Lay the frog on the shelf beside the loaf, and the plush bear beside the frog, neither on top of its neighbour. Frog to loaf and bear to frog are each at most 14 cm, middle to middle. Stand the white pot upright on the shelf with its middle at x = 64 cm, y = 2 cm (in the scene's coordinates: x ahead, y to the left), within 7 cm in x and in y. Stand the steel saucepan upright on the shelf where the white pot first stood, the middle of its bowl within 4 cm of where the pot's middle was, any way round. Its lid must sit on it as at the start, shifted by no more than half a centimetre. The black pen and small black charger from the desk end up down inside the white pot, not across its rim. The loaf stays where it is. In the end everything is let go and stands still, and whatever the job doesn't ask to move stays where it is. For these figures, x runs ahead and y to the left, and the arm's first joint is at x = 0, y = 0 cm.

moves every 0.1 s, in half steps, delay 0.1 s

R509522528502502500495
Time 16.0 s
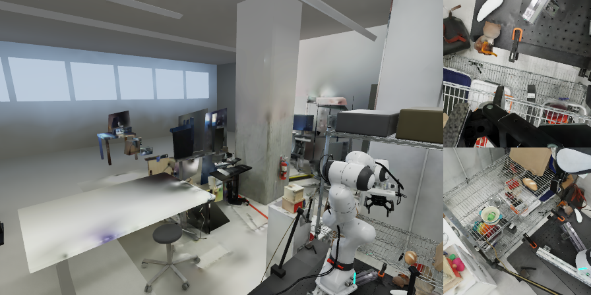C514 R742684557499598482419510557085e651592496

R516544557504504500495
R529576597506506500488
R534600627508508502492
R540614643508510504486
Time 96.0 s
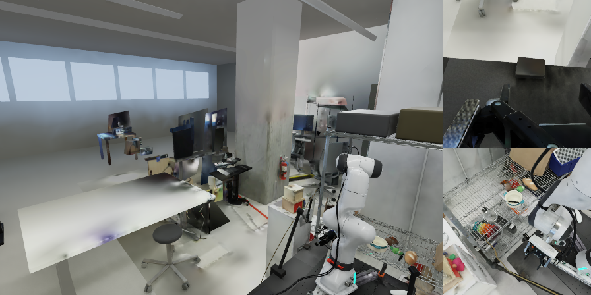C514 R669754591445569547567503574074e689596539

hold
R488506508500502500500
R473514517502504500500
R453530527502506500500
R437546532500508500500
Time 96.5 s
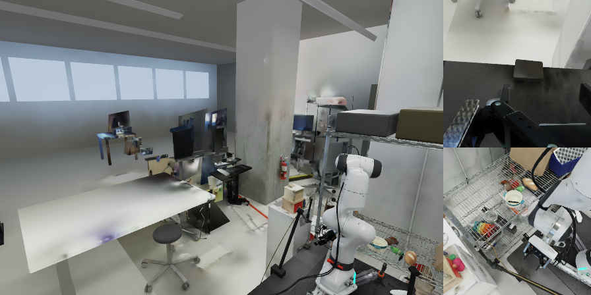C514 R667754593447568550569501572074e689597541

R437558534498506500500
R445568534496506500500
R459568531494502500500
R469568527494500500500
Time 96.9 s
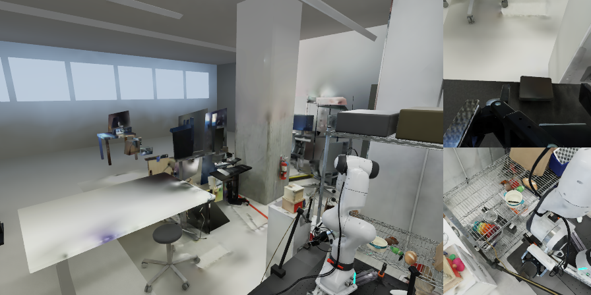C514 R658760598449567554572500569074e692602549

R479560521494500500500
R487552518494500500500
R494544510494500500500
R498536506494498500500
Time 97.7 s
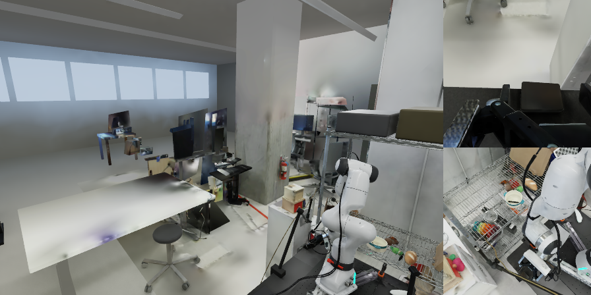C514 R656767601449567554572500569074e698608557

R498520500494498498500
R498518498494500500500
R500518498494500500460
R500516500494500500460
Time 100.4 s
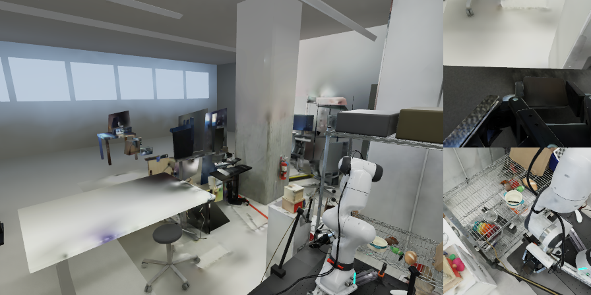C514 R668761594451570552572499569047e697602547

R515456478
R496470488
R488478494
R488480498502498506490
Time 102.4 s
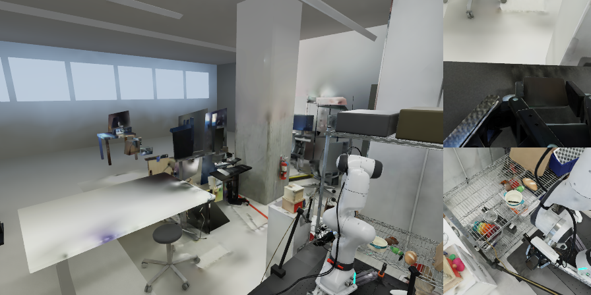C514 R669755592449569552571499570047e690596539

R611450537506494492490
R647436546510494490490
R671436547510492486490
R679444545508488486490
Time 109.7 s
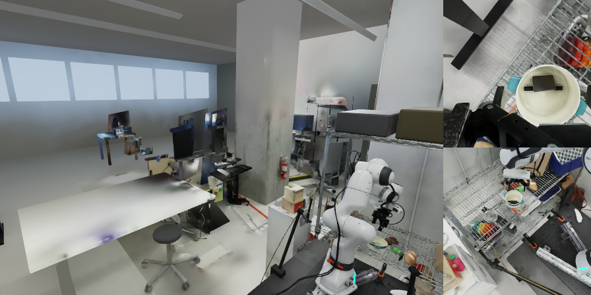C514 R778736605476597504517501599085e710608545

hold
hold
hold
hold
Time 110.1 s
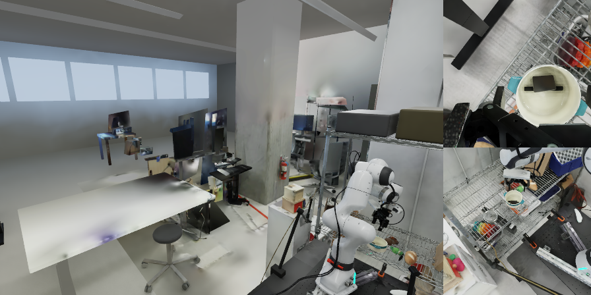C514 R778736605475597503517501599085e710608545

hold
hold
hold
hold
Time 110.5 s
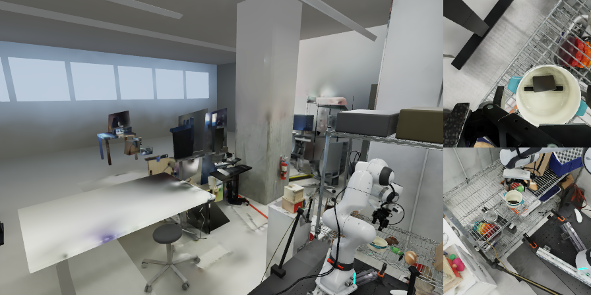C514 R778736605475597503517501599085e710608545

done
